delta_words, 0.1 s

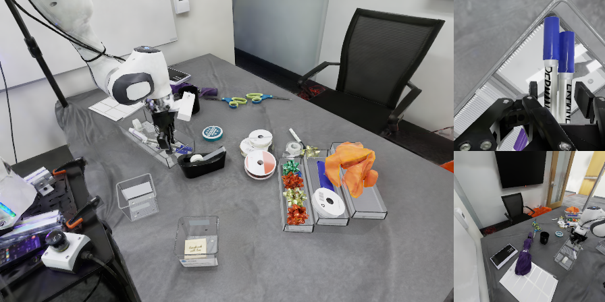R -241 586 709, -3 100 -1, -4 -1 -100, 47. Camera 620, -4 66 75, 100 7 0

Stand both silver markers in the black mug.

R close 41
